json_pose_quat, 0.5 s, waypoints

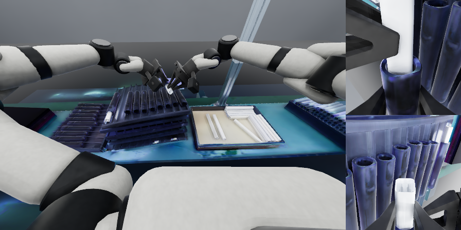R 482 68 333, -8 71 -70, -19 68 71, 17. L 530 99 330, 32 -64 -70, -19 68 -71, 29. Base. Camera 62 59 597, 69 0 -72, 0 -100 0
{"right": {"position": [0.482, 0.068, 0.333], "rotation": [0.001, 0.105, -0.915, -0.389], "gripper": 0.017}, "left": {"position": [0.530, 0.099, 0.330], "rotation": [0.115, -0.150, 0.910, -0.370], "gripper": 0.029}, "base": [0.000, 0.000, 0.000]}

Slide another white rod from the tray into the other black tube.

{"right": {"position": [0.482, 0.069, 0.331], "rotation": [0.004, 0.107, -0.915, -0.389], "gripper": 0.001}, "left": {"position": [0.530, 0.099, 0.331], "rotation": [0.115, -0.150, 0.911, -0.368], "gripper": 0.017}}
